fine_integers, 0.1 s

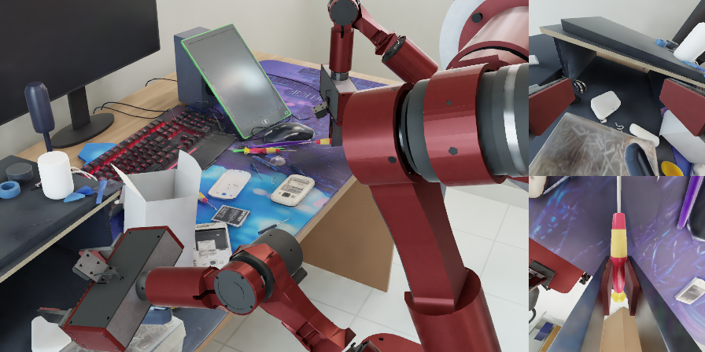R 411 -292 55, 0 -1 -100, 64 -77 1, 12. L 467 432 147, 93 3 -38, 14 -95 28, 92. Camera -88 859 716, 44 -73 -52, -86 -51 0
41051,-29243,5452,29453,10649,-76,1196,46697,43166,14653,24544,4140,16566,9153

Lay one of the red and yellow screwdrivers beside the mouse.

40940,-29060,5323,29756,10009,-103,0,46726,43288,14926,24536,4138,16576,9153
